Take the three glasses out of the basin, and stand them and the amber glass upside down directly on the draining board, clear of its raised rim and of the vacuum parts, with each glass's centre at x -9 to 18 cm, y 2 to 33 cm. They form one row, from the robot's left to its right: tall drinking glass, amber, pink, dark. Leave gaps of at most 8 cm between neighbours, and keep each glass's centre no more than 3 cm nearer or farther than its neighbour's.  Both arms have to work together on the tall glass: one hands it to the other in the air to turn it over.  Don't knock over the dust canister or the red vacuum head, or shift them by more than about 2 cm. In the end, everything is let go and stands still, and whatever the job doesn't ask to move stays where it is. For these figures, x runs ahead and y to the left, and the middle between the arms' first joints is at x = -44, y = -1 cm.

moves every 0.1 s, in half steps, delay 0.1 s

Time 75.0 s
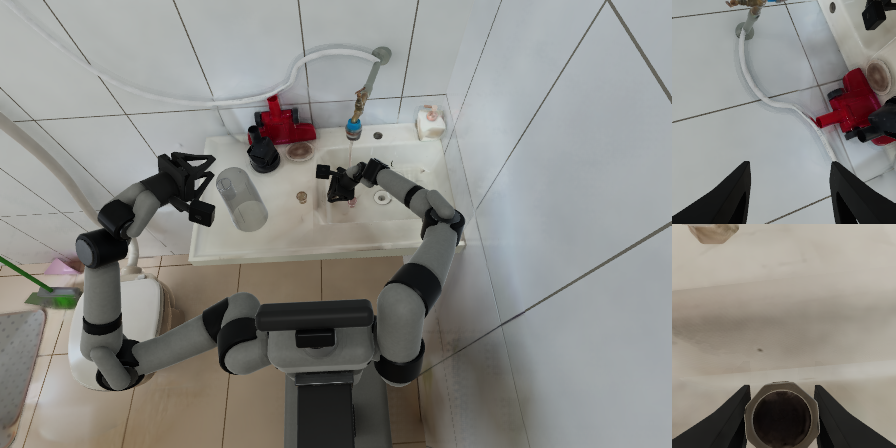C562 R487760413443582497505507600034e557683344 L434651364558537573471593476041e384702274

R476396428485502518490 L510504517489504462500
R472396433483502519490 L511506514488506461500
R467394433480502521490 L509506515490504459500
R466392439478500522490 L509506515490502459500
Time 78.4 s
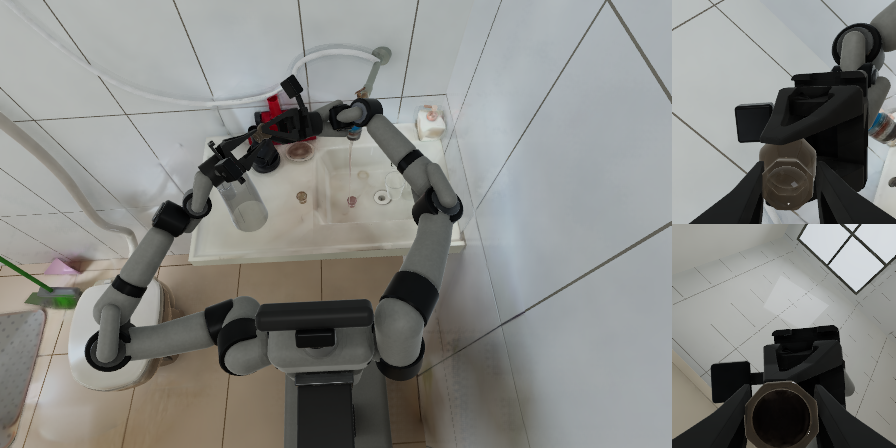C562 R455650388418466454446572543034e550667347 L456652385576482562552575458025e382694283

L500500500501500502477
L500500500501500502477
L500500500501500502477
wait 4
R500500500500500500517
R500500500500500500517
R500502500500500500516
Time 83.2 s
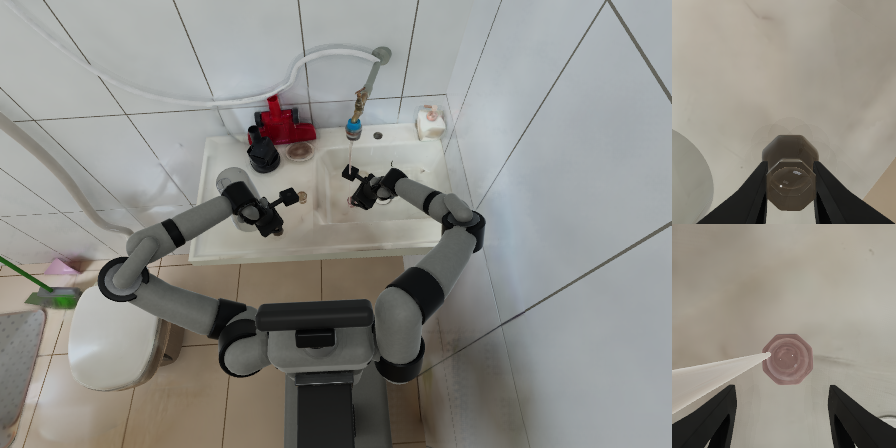C562 R511767417457587524550500587049e564677339 L452741375521597514555500416023e391673312

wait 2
R492520507500498500500 L506512506501498497490
R484540512500496500500 L512524509502496496490
R475550508 L510536506500496496490
R470548504 L508538502498496497490e505494513
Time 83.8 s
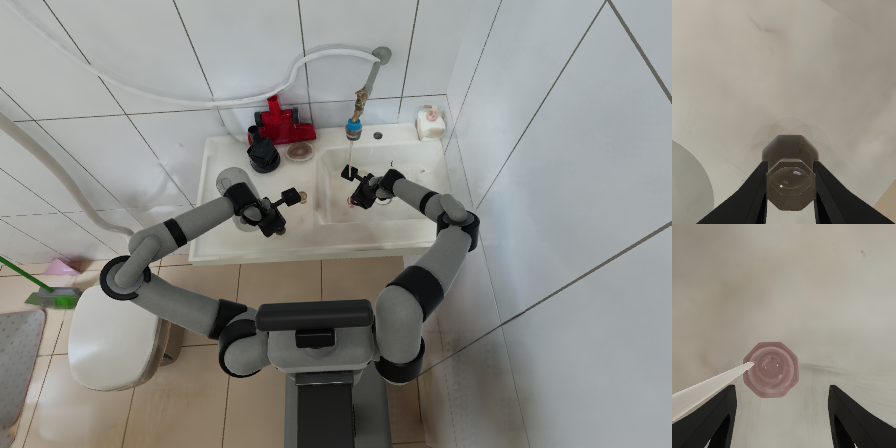C562 R510772420458587526549498587049e562680341 L454743377523596517555501417023e391674313

R476532503 L502532503e506484510
R482524501 L501524502
R491512501498498501495 L500512504
R497504499498498501495 L496516500
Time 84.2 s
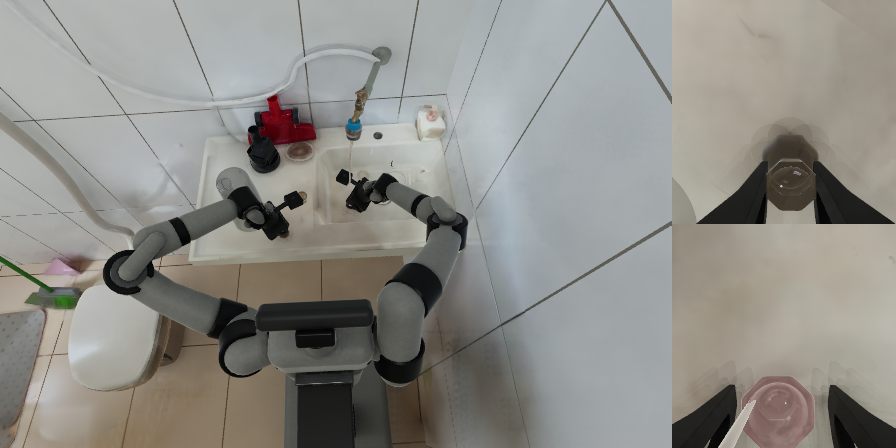C562 R506778421457587525549499587049e558685343 L455749377524596517556500417023e392673315

R499500498498498501460 L496512500
R500498500500500500460 L496512500e502490503
R497498499500500500467 L496508500e501488502
R498500497498500501467
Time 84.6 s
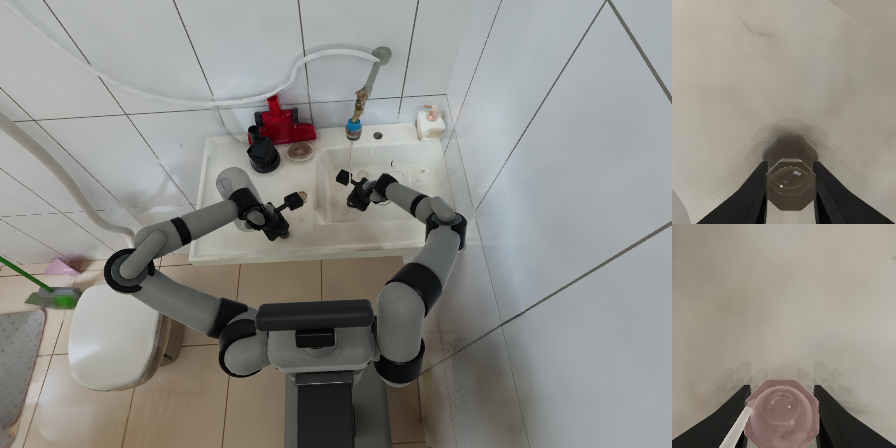C562 R506778421457587524548499588034e558686343 L455751377524596516557499418023e392673315

R499500498498500501467
L500500500500500500517
L499502498500500500517
L500502500500500500516
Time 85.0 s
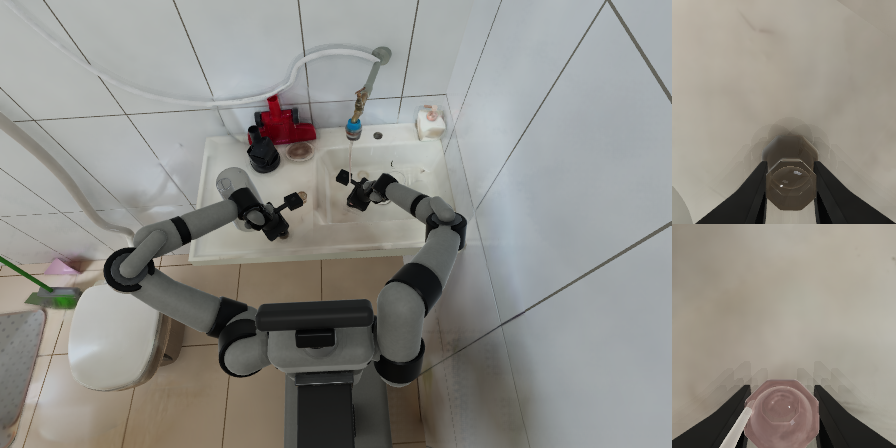C562 R506778421457587524548499588034e558686343 L455750377524596516557500418030e392672315

hold
hold
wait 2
R501482497
R501466495
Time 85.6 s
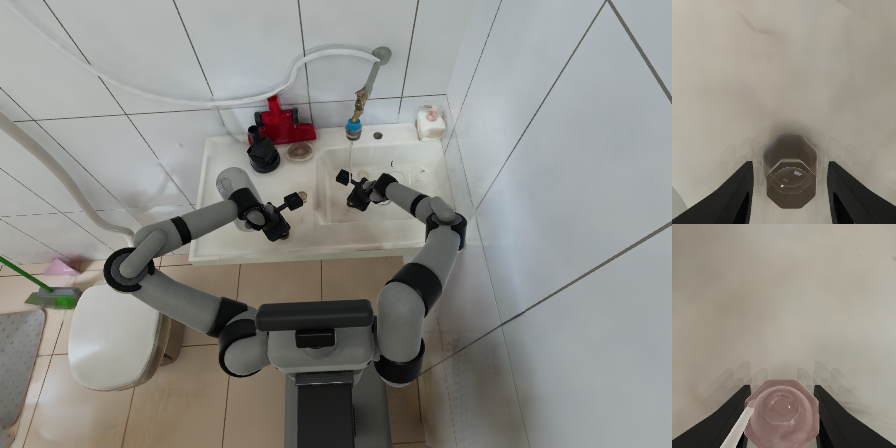C562 R506778421457587524548500588034e558685343 L455750377524596516557500418039e392672315

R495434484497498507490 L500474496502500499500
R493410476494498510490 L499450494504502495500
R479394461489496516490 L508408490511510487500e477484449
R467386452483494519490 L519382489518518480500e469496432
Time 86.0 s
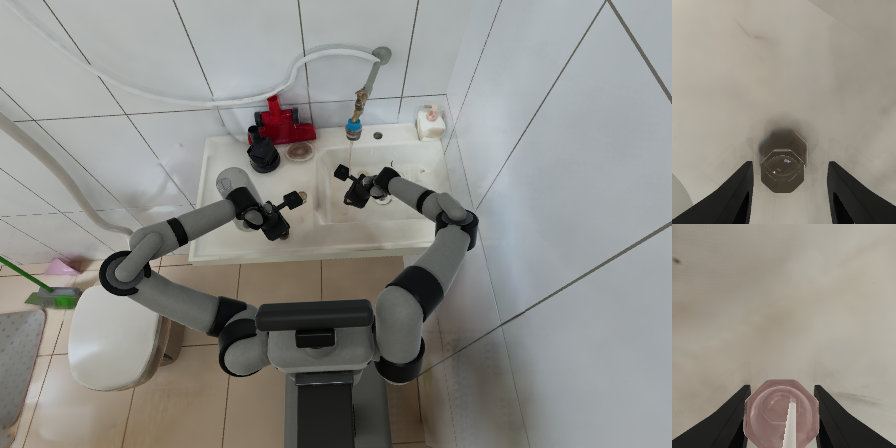C562 R502765415451585519546507588033e562678340 L456745376527595517555499417039e391672312

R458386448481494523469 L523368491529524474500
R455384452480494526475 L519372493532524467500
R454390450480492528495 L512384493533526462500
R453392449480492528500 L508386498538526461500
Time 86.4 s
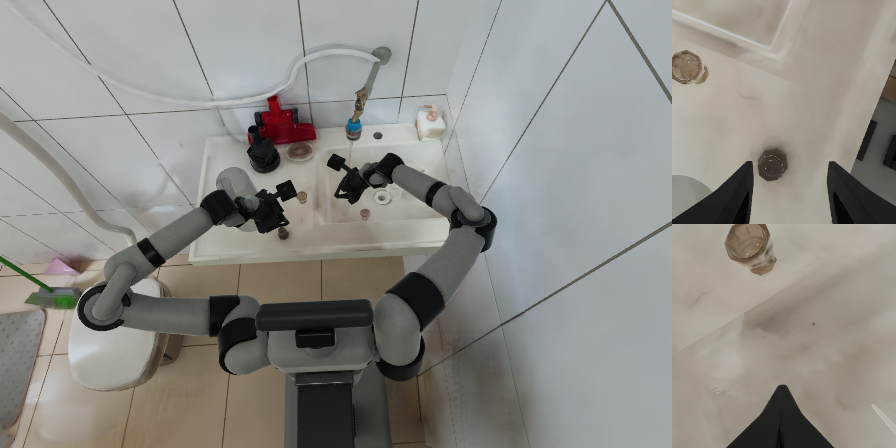C562 R492742404435576503538529588000e566668336 L460720374549583527540506409039e385675298

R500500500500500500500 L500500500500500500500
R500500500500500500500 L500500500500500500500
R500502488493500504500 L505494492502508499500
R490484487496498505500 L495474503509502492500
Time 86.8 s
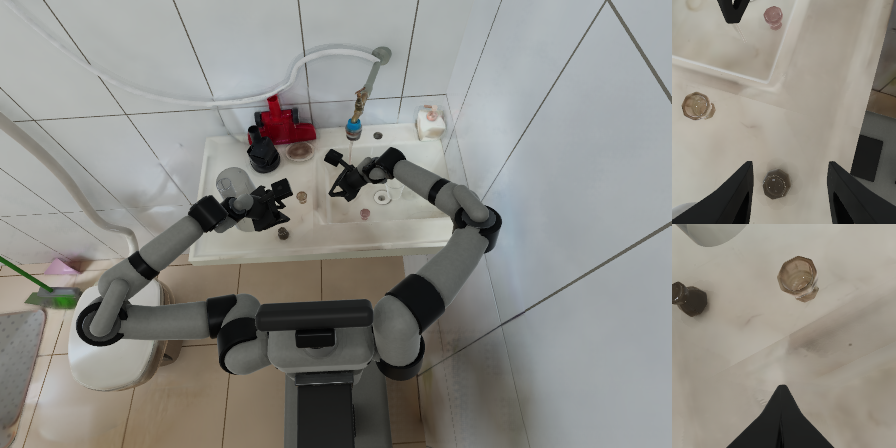C562 R489736401430572498534536587000e567666335 L462714373558576529534510406039e383680293

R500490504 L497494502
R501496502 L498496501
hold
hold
